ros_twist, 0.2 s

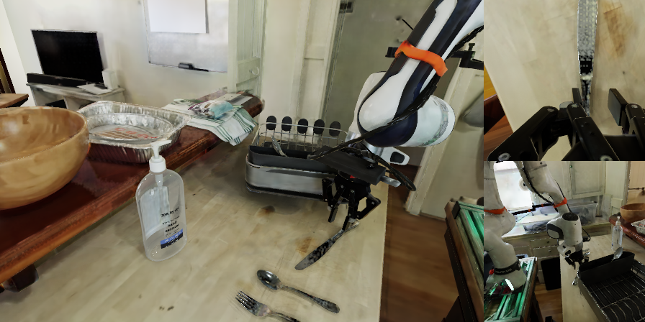R 379 23 52, 8 21 -97, 92 -39 -1, 31. Camera 384 605 480, 36 -81 -46, -91 -42 3

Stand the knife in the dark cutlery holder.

twist: {linear: {x: -0.001, y: 0.002, z: 0.001}, angular: {x: 0.00, y: 0.00, z: 0.00}}
gripper: {position: 0.030}
